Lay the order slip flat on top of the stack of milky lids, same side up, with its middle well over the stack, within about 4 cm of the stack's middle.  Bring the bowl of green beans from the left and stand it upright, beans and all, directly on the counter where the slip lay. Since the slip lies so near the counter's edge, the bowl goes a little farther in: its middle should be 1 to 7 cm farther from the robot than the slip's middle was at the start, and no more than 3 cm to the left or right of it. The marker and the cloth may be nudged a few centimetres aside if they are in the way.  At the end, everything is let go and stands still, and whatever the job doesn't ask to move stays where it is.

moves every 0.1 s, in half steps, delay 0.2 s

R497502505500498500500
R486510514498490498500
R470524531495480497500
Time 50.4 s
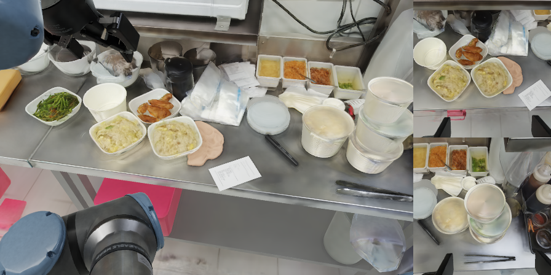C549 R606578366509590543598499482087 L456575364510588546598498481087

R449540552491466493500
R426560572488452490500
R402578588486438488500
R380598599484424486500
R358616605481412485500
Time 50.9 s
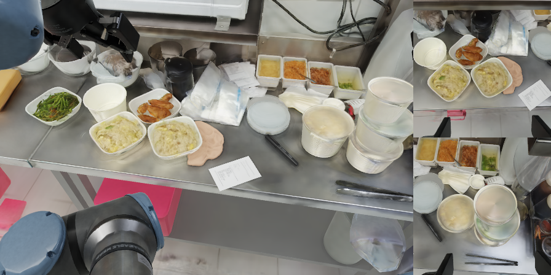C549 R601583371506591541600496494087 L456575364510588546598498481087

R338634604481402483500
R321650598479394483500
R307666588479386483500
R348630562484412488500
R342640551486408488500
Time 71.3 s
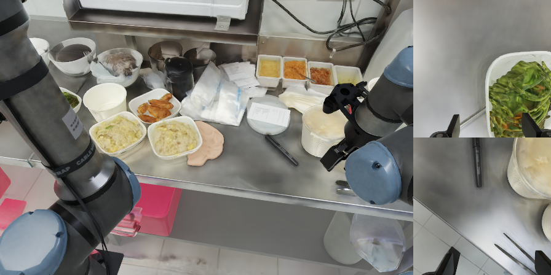C549 R576646361499598519586491550087 L357659422523592533552460575062

L514538510500496500490
L512538510500498500483
L512538512500498500493
L512540512500500500493
L510534511500500500493
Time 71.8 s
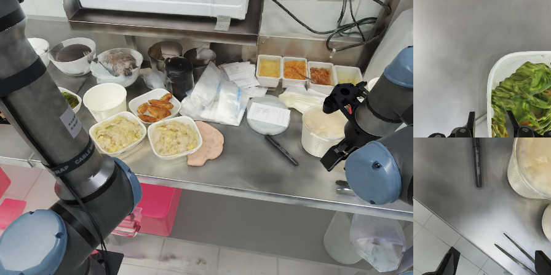C549 R576646361499598519586491550087 L359666424522592534550460577037

L507528509
L505522507
L505516505500500500469
L503512504500500500469
L503506504500500500469
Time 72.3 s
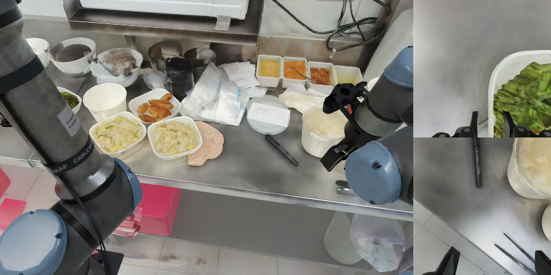C549 R576646361499598519586491550087 L360670425522592534550460577031

L502504502
L500502502500500500486
L500502500498500500495
L500502500498500500495
L500502500498500500495
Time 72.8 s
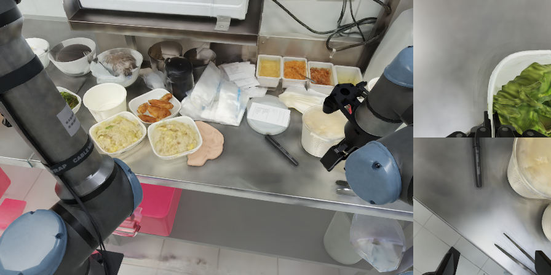C549 R576646361499598519586491550087 L360671426522592534550460577005

L498490498
L497478496
L495466495
L493458495
L489452496
L489450494
L489448494
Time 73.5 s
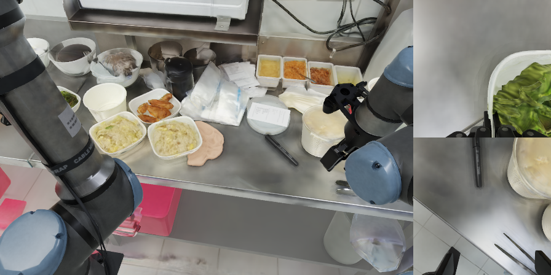C549 R576646361499598519586491550087 L360669425522592533549460577005

L489452494
L493452491502494502495
L496452488502490502495
L500452484502484502495
L503454481500482500495
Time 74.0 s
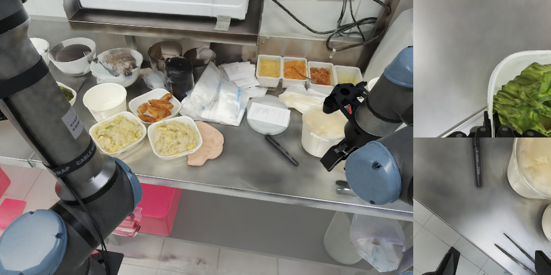C549 R576646361499598519586491550087 L359662424522592533549460578005

L507454479500480500495
L507454479500480500495
L509454476500480500495
L509456476500480500495
L510458474500480502495
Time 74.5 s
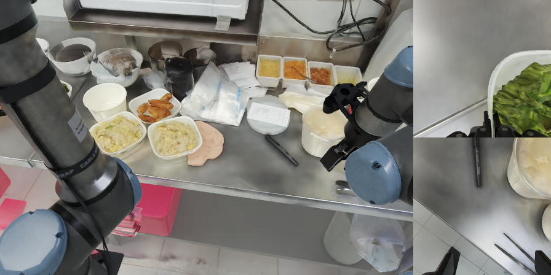C549 R576646361499598519586491550087 L360656421519592535542460582005

L512458474500480502495
L512460472500480502495
L512460472500480500495
L509468478500484500495
L510470476500484500495
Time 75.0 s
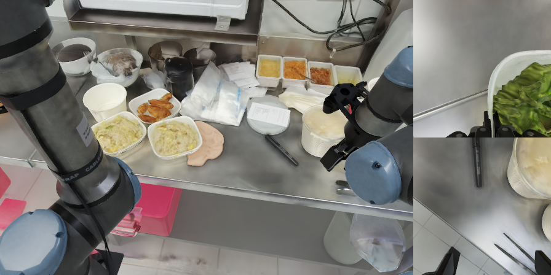C549 R576646361499598519586491550087 L362650417515592537533460586005

L512472474500484500495
L516470469500482500495
L517470467500480502495
L512476474500484502495
L509482482500490502495
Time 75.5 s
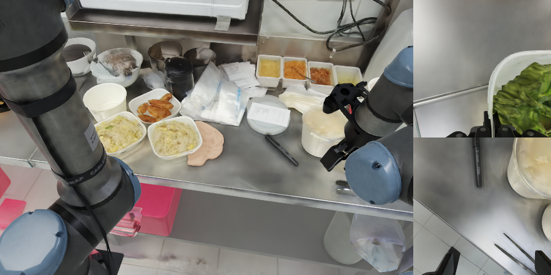C549 R576646361499598519586491550087 L363645413511592538525460588005

L504488489500494502495
L501492496
L500494498
L498494498
L498496500
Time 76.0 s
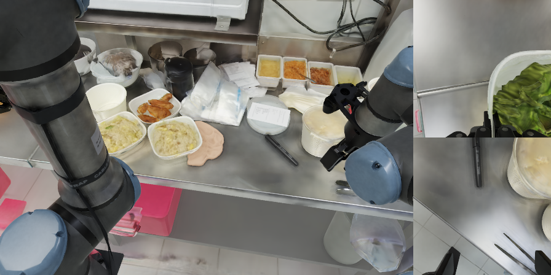C549 R576646361499598519586491550087 L365643411509592538521461590005

hold
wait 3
L507500503
L530502514500504498495
L567506526500508498495
L612510542498514498495
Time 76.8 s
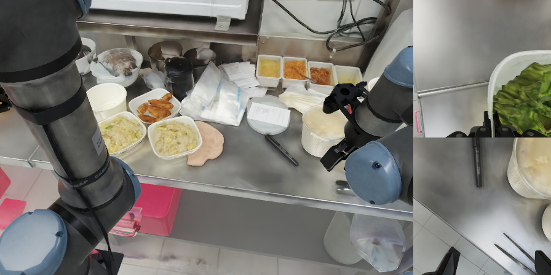C549 R576646361499598519586491550087 L365643411508592539521461590005

L662514552498518500495
L709518555496524501495
L753520550496528501495
L706516535496522501495
L732518523496526501495
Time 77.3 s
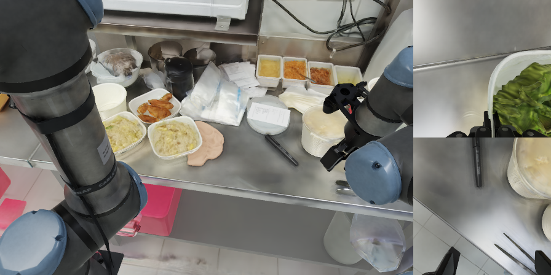C549 R576646361499598519586491550087 L387644418512592537528462588005

L758518505496528503495
L710514498498524500495
L742516481498528502495
L767518457498530502495
L716516459500524500495
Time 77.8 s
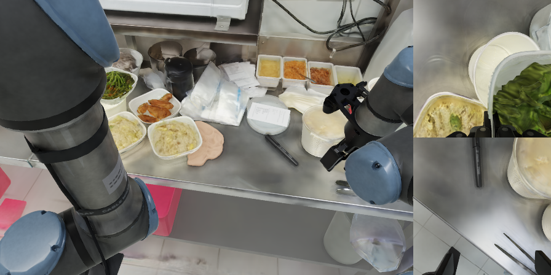C549 R576646361499598519586491550087 L419647421516593533539463584005

L741516433500528500495
L753518407500530500495
L702514418500524500495
L716514392502526500495
L716514368502528500495
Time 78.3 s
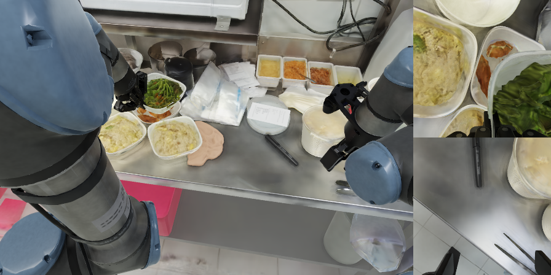C549 R576646361499598519586491550087 L455649413520593531551463578005

L669512389502522500495
L674512368502526498495
L666512355502526498495
L664512341502526498495
L651512335502526498495
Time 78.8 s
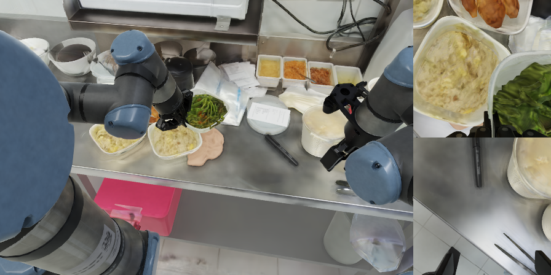C549 R576646361499598519586491550087 L484651396524593529561463570005

L628510345502524498495
L599510367501520496495
L570506400502514498495
L543504435502508498495
L524504462
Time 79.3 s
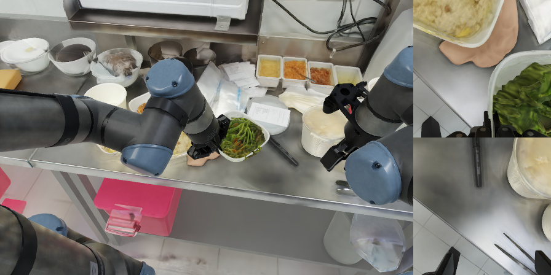C549 R576646361499598519586491550087 L506652374529592526569461562005

L511502480
L504502489
L501502494
hold
hold
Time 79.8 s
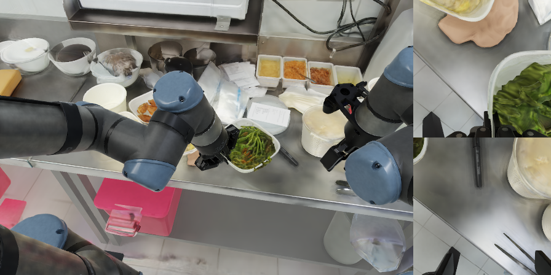C549 R576646361499598519586491550087 L510653368530592526570460560005

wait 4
L501510508500496500495
L502520512500492500495
L503532518500488500495
L502530516500490500495
L502534516500488500495
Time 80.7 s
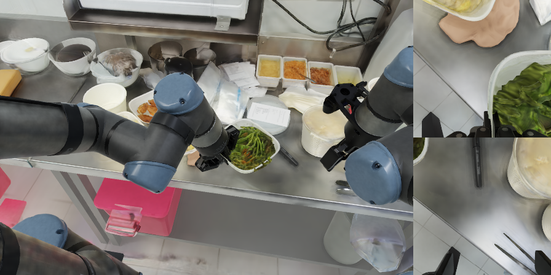C549 R576646361499598519586491550087 L510654368530592527569460560005

L502538516500486500495
L502542516500484500495
L502534512500488500495
L503536510498486500495
L505538507498486500495
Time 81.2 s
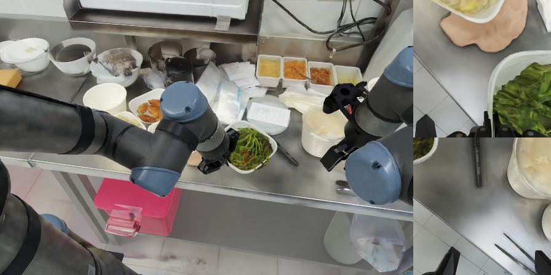C549 R576646361499598519586491550087 L510659370528592529565460565005

L505540507498484500495
L505544505500488500495
L503548504500492500495
L500542502
L500536500
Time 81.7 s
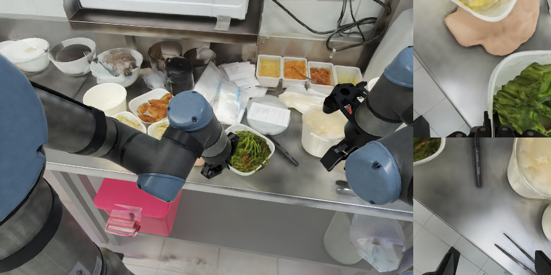C549 R576646361499598519586491550087 L511664372526592530560460570005

L500530500
L500522500500498500522
L500518500500500500522
L500512500500500500522
L500508500500500500522
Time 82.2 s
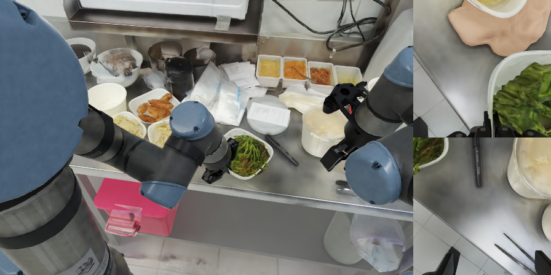C549 R576646361499598519586491550087 L511669372526592531559460570005

L500506498498500500509
L500506498
L495494495
L493482491
L490468487
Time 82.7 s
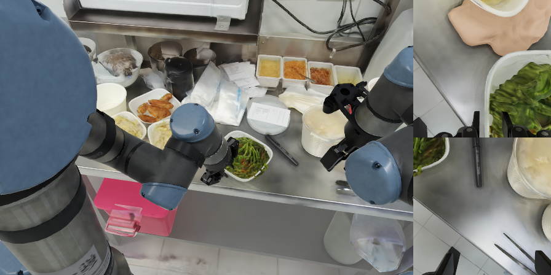C549 R576646361499598519586491550087 L511670372526591531559460570027

L488460486
L488456486
L488454486500500500540
L488452486500500500540
L488452486500500500540
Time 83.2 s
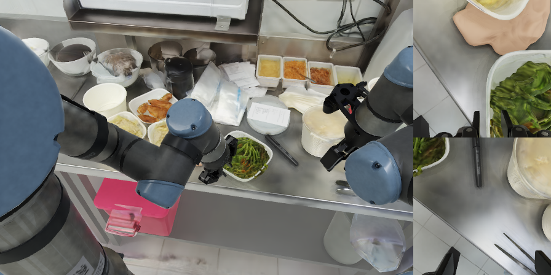C549 R576646361499598519586491550087 L510666370526592530559460571027

L490452487502500500540
L490450489502500500540
L490450489502500500527
L490450489500500500520
L488448490500500500519
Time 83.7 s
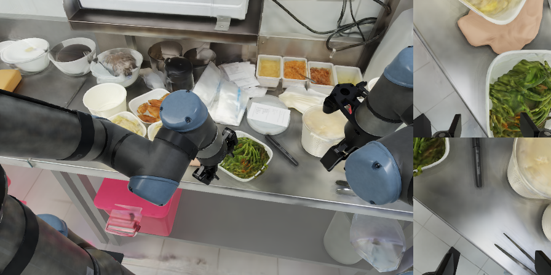C549 R576646361499598519586491550087 L508660368526592530559460571067

L491456491
L495468495
L497478496
L500488498
L500492500
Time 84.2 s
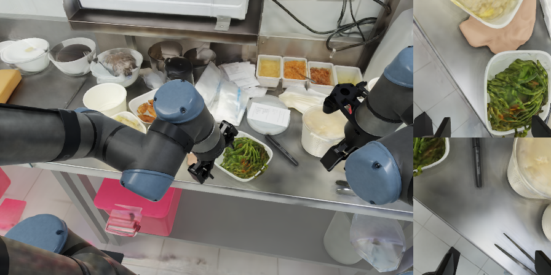C549 R576646361499598519586491550087 L507653366526592530559460571087

L500494502
L500494502
L500496502
hold
hold
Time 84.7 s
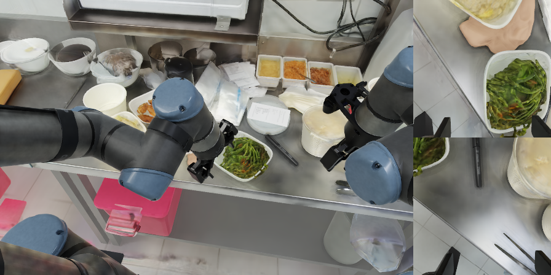C549 R576646361499598519586491550087 L506652366526592530559460571087

hold
hold
hold
hold
hold
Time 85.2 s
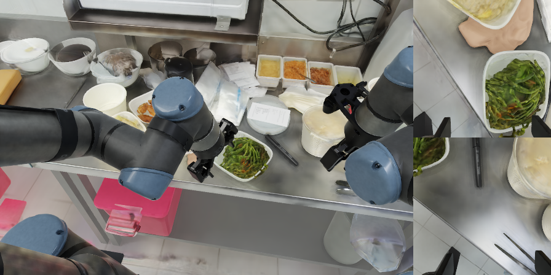C549 R576646361499598519586491550087 L506652366526592530559460571087

hold
hold
hold
hold
hold
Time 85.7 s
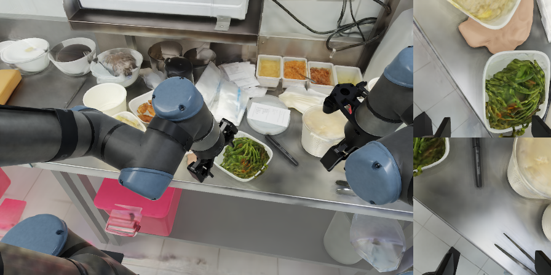C549 R576646361499598519586491550087 L507652366526592530559460571087

hold
hold
hold
hold
hold
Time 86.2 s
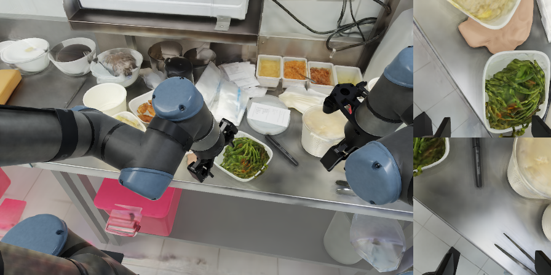C549 R576646361499598519586491550087 L507652366526592530559460571087

done
